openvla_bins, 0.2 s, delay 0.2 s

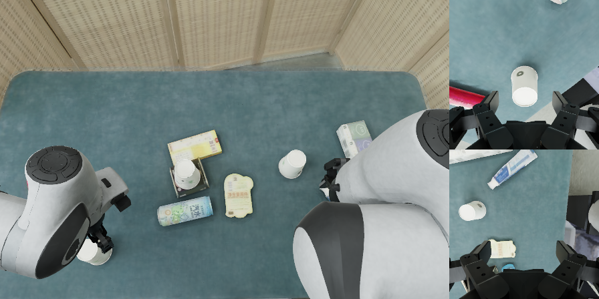R 193 112 557, -1 37 93, 2 93 -37, 85. L -299 188 691, -20 51 83, 68 69 -26, 72. Camera 870, 2 -35 -93

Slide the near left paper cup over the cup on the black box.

128 128 128 128 128 128 255 122 135 132 127 124 124 216
